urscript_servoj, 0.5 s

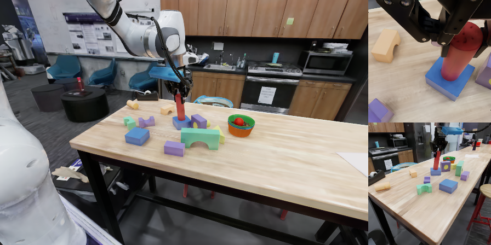R joints -7 1 3 -126 1 139 0, 581 -39 143, 18 0 -98, -8 -100 -2, 35. Camera -39 -380 418, 78 40 -48, 46 -89 1
servoj([-0.1203, 0.0130, 0.0493, -2.2026, 0.0187, 2.4292, -0.0022])
rq_move(153)

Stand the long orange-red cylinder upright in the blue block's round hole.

servoj([-0.1209, 0.1174, 0.0471, -2.0634, 0.0091, 2.3053, 0.0014])
rq_move(254)
